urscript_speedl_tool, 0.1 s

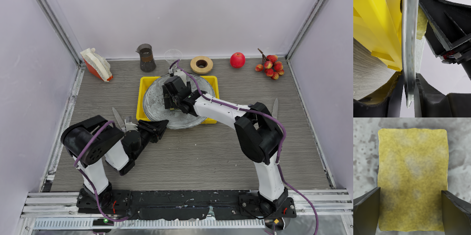R -21 770 532, -19 66 73, 98 5 21, 66. L -72 774 421, 45 19 87, 2 -98 20, 9. Camera 853, -2 87 50, 100 3 0

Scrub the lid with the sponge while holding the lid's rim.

speedl(in_tool([0.028, -0.167, 0.031, 0.23, 0.12, 0.23]), a=5) # right
rq_move(183) # right
speedl(in_tool([0.000, 0.000, 0.000, 0.00, 0.00, 0.00]), a=5) # left
rq_move(255) # left
